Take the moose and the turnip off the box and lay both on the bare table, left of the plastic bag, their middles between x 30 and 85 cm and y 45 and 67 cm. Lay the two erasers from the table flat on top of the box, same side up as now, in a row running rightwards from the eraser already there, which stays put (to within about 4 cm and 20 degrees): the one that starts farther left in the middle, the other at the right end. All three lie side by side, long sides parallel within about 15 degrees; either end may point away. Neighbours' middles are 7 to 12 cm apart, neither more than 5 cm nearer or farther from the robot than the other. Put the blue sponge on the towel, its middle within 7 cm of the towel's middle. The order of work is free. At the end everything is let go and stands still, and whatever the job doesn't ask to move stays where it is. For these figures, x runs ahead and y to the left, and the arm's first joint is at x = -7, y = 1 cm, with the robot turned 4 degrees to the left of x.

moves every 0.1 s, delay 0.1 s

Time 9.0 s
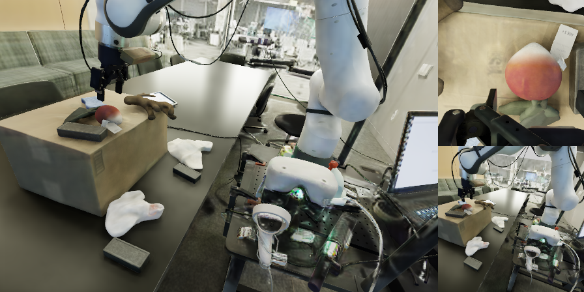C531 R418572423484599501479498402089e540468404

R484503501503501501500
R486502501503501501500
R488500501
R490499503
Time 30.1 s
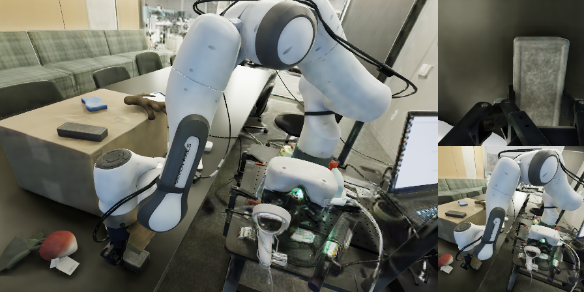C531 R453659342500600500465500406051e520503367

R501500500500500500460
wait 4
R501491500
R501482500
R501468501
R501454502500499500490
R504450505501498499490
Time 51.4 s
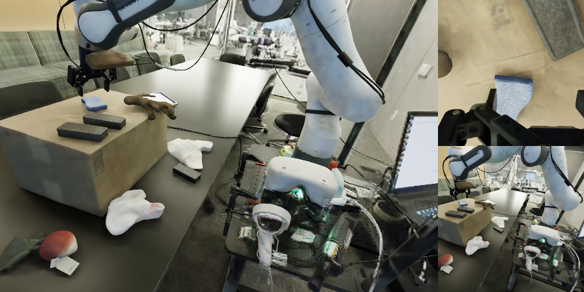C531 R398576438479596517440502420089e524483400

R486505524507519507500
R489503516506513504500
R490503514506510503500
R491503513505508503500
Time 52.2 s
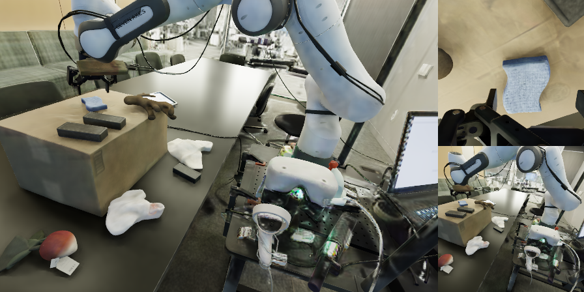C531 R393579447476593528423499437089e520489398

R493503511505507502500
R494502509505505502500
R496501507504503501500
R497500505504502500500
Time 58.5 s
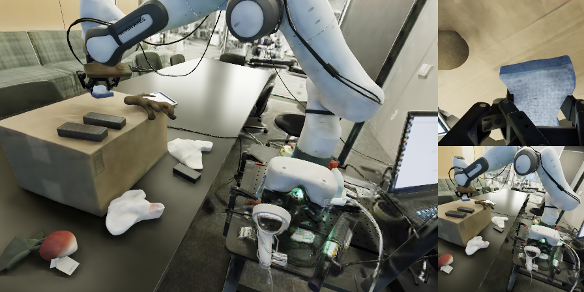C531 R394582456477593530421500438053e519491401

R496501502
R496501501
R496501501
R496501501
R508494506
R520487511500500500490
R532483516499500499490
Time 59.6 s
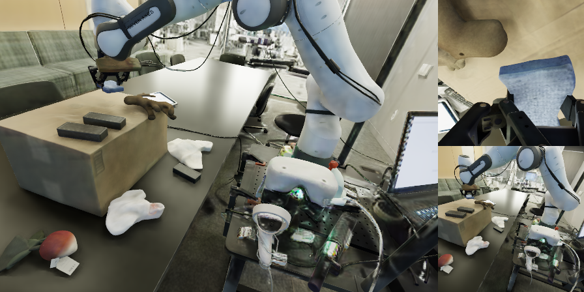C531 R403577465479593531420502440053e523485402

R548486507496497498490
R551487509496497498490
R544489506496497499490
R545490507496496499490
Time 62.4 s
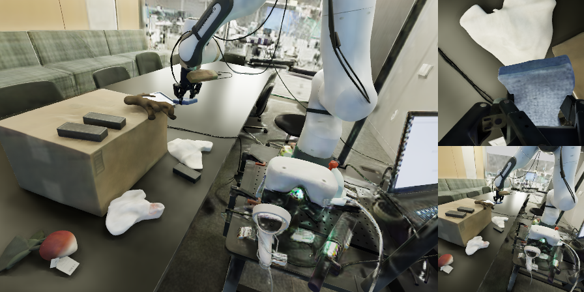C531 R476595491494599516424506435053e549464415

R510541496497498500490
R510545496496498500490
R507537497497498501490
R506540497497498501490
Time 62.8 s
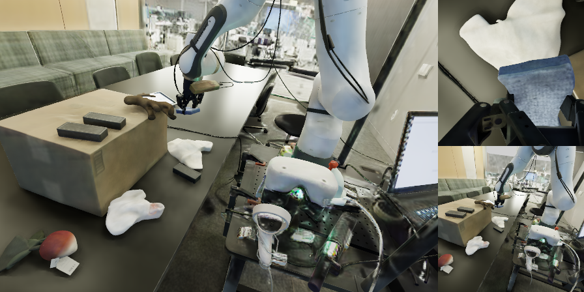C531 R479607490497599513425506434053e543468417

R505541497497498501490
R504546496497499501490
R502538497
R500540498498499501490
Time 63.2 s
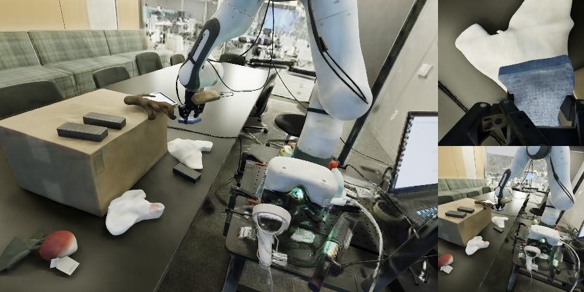C531 R482617489498599511426506433053e539472420

R498541498
R497541499498498501490
R497537500
R495533501498499501490
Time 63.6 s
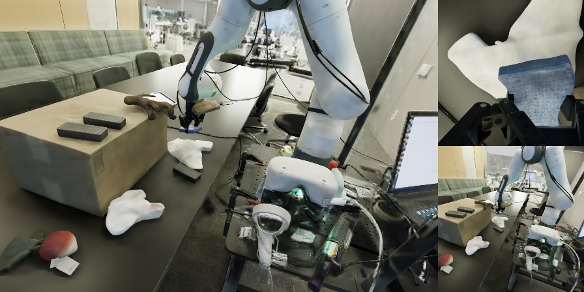C531 R484630488500599510427507433053e533479424

R494528501
R493523501
R493519501
R493514501
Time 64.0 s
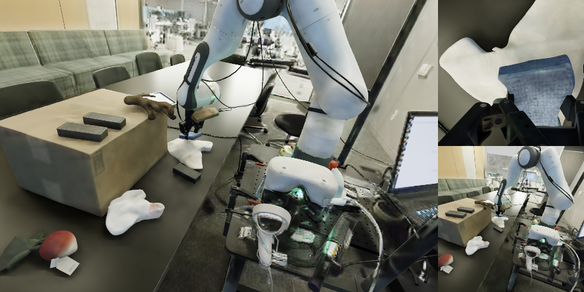C531 R484638488501600510427507432053e530484427

R494512501498500502490
R494511501498500503490
R494511500498500503490
R494511500499499503490
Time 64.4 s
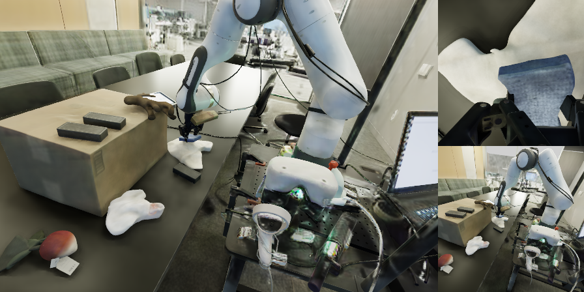C531 R484640489501600509427507432053e529486428

R495510500
R494507499
R495505499
R494503499
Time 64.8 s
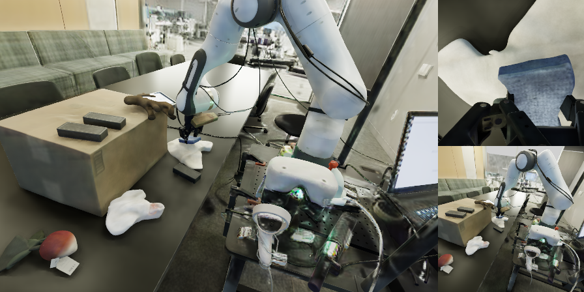C531 R484643489501600510427507432053e528488429

R495502499
R495502499
R495502499
R496502499
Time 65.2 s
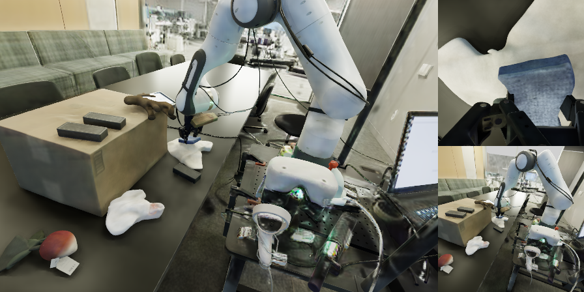C531 R483643489499600509427506432053e528488429

R498501500
hold
hold
hold
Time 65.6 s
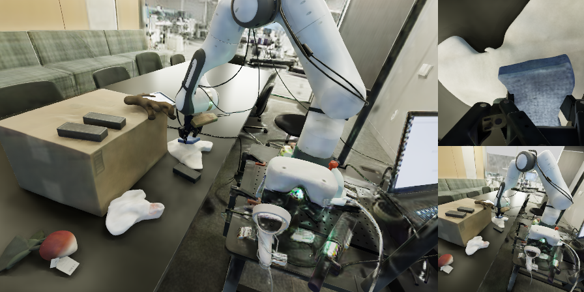C531 R482643489498600508427504432053e528488430

hold
hold
R500500499500500500521
R500500499500500500521
R500500499500501500521
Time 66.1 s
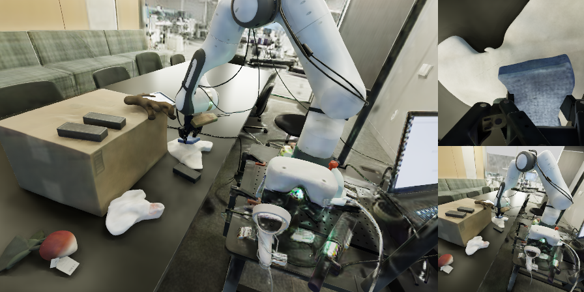C531 R482643489498600508427504432056e528488430

R500500500500501500515
R500499501500501500506
hold
hold
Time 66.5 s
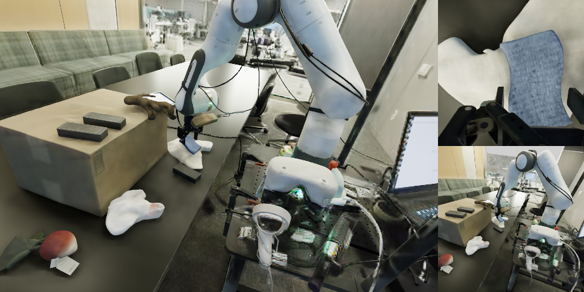C531 R482643488498600508427504432074e528489430

hold
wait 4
R501486499500499499500
R501472498500497499500
R500449495499491499500
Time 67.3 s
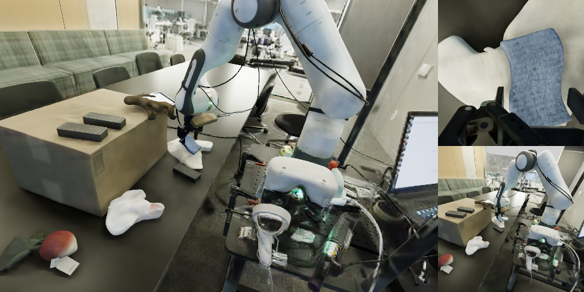C531 R482643489498600509427504432074e529488430

R501430491498484498500
R502417487497478497515
R505411484497475497515
R505411482497473497513
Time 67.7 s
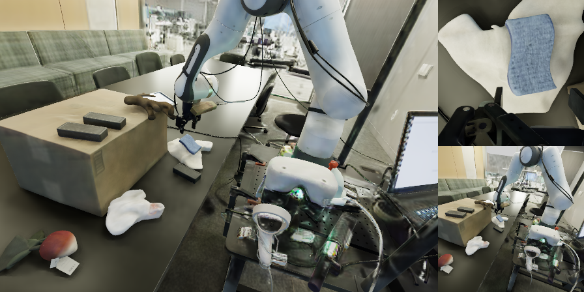C531 R478627491497600508436504423081e534479426

R504414480497471496500
R501419478497470496500
R498423478497470496500
R491427477498470496500
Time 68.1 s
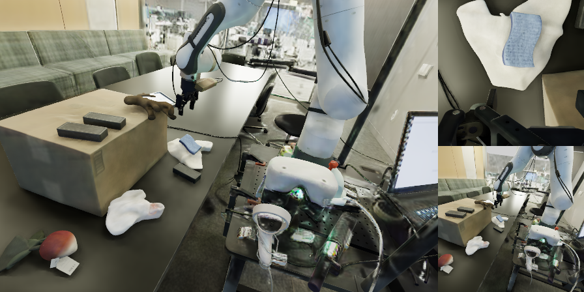C531 R475602487496600505458503409089e547466421

R484430477498470496500
R474434474499470496500
R466439471499470496500
R464455472500474496500
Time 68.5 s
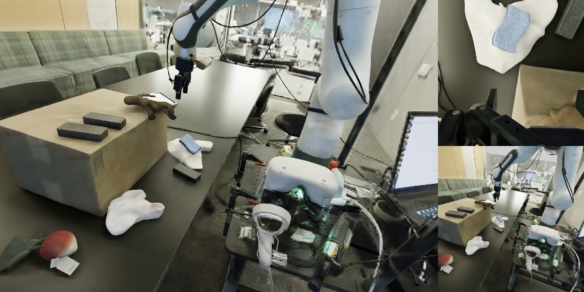C531 R468581481496600501484501401089e555461417

R467471476500479496500
R473484481501483496500
R479492487501486496500
R485497493501489496500
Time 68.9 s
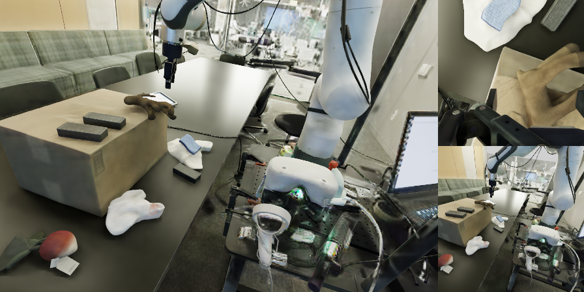C531 R457571472496600499503499400089e555460414

R488503497501491496500
R491507498501493496500
R492509498501494496500
R493509497501494497500
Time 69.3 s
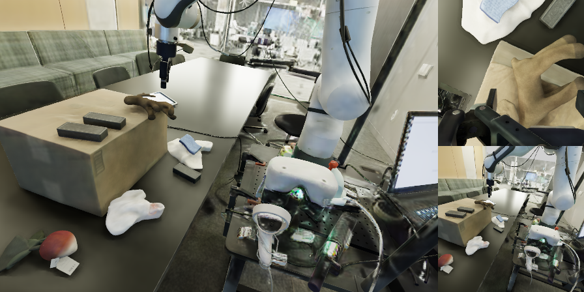C531 R453571470497600499510499401089e552462415

R494508497501494497500
R494506497501494497500
R494506497501495498500
R494505498501495498500
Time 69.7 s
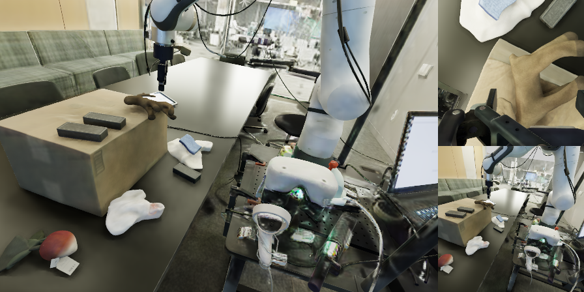C531 R451574469498600499513499401089e549463415

R496504499501496498500
R497502500501497498500
R499501500501497498500
R500500500501497498500
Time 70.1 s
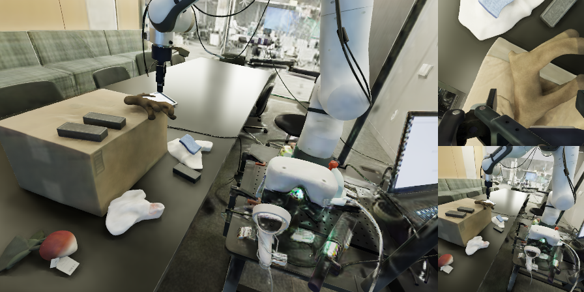C531 R450574468499600499514499401089e548464415

R500500500501497498500
R500500500501497498500
R501500500501498498500
hold
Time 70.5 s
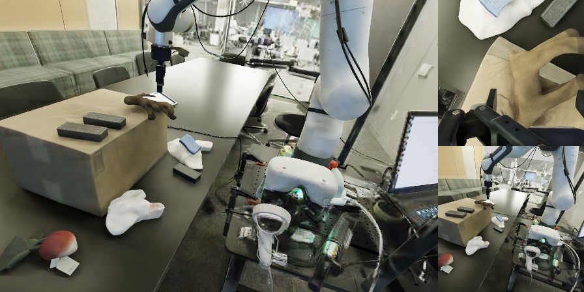C531 R450574468499600499516499401089e548464415

hold
hold
hold
hold
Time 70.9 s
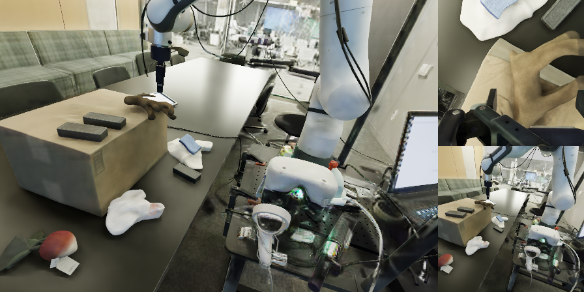C531 R450574468500600500517500401089e548464415

hold
R498512502500498500479
R497523503500497500479
R497530503500496500482
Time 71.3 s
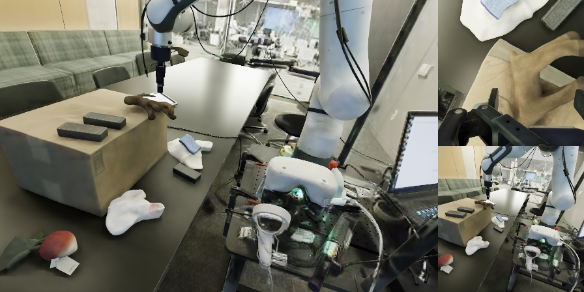C531 R450576468501600499518499402076e547465415

R495533503500497501491
R495529503500498502500
R495525502500499503500
R497521501500499503500
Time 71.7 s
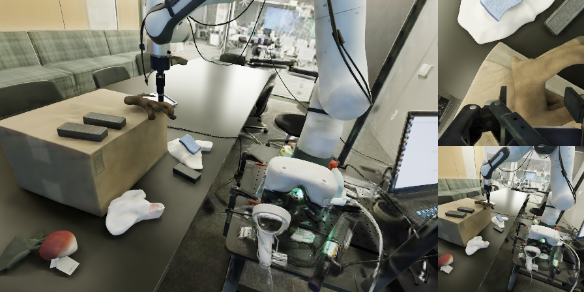C531 R450585469503600500520499402067e543467416

R498519501500500503500
R500519499499500503500
R501519499499500504500
R501515498499500504500
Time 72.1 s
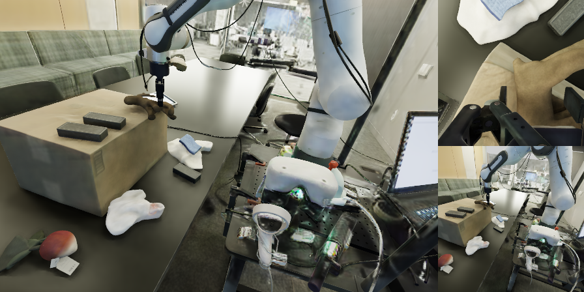C531 R450590469503600501521500402067e541469417

R501510498499500504500
R501505498499501504500
R501502498498501504500
R501501498498501503460
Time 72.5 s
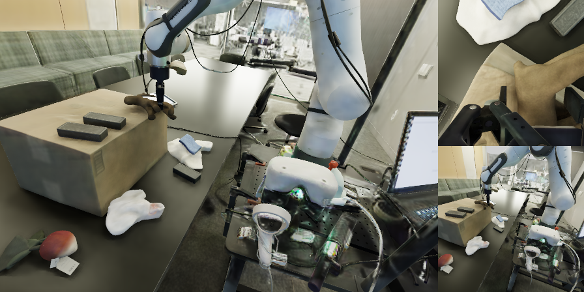C531 R450592469503600501521501402067e540470417

R501501498498501503460
R501500497499501503460
R502500497499500502460
R502498497499500502460
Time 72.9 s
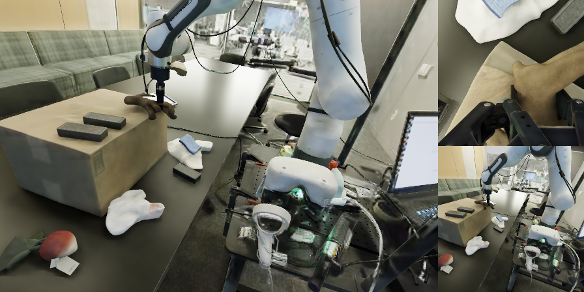C531 R450593469501600500521500402042e540470418

R502498497499500501460
R502498498500500500460
R501498498500500500460
R500498499500500500460
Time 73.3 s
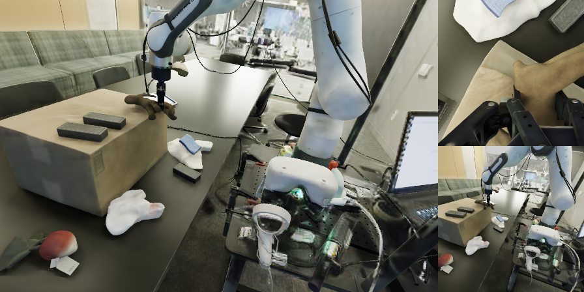C531 R450593469500600500521500402040e541469418

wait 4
R500491501
R500483501
R500472493500498500490
R501464485500496499490
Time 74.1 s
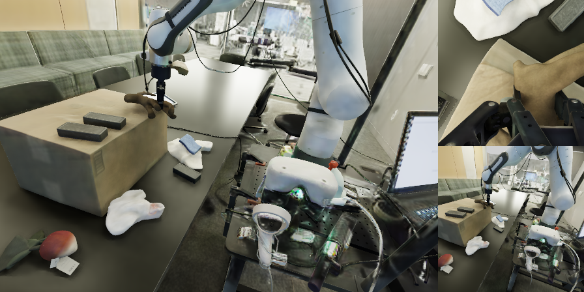C531 R450591469499600500521500402040e542468417

R502466478500495498490
R503472474500495498490
R505484481501496497490
R507494490502497497490
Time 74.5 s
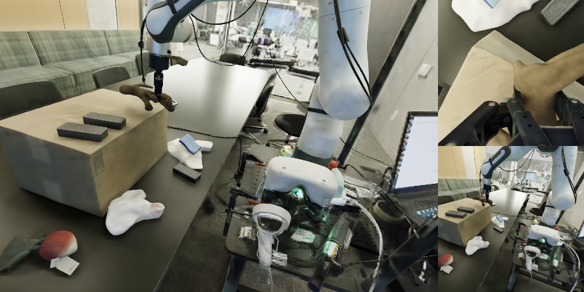C531 R448580462497600498525499403039e547465415

R508500497502499496490
R507502501502499496490
R506501502502500497490
R505500503502500497490
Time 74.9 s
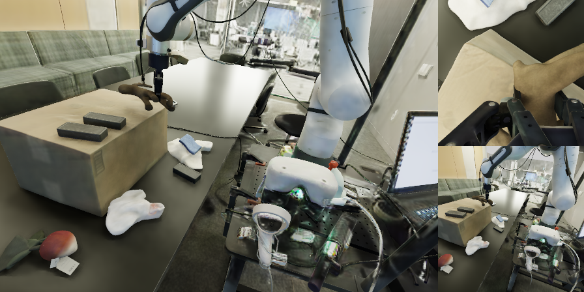C531 R449580461498600498526499403039e548464414

R504500502502500497490
R502500501
hold
hold
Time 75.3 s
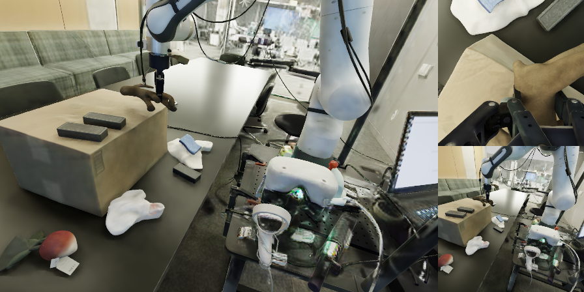C531 R450580461500600500527500404039e548464414

R498498501
R498498502
R498498502
R498499502
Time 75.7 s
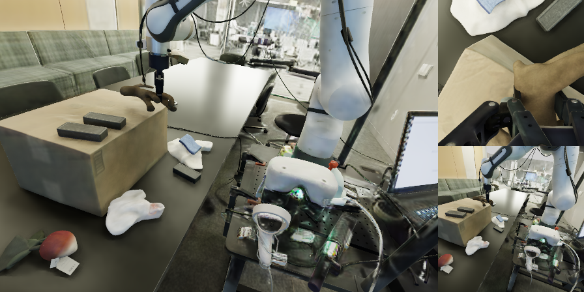C531 R450580461500600500526500403039e548464414

hold
hold
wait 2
R499497486500498500490
R498492472500496500490
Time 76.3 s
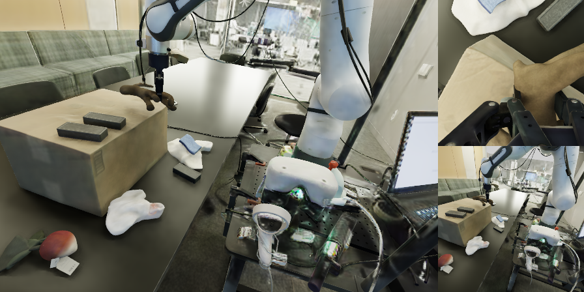C531 R450580461500600500526500403039e548464413

R498490459500494500490
R500488450499493501490
R503488447499493501490
R507491458499494501490
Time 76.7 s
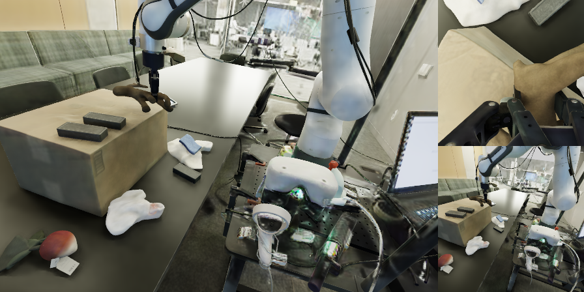C531 R447577449500600500532500405039e549462410

R509494459500494500490
R509496458500494500490
R508497453500493500490
R507498459500494501490
